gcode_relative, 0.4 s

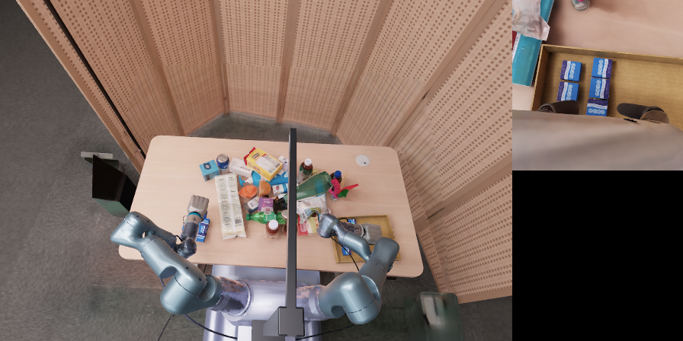R 335 -412 108, 49 12 -86, 23 -97 -1, 42, tips -28 92 114, -46 131 134, -46 75 91, -54 66 72, -70 68 55. L 358 304 118, -3 -6 -100, 100 -3 -3, 33, tips -4 93 118, 12 124 139, 18 75 88, 38 80 89, 57 85 83. Camera -96 35 1308, 51 3 -86, 7 -100 1

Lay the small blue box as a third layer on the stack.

T1 G91 G1 X-1.8 Y-2.5 Z-34.8 A-2.7 B6.5 C-5.4 S49.6
T2 G91 G1 X-1.3 Y2.3 Z-30.0 A3.0 B-1.3 C-3.0 S12.2
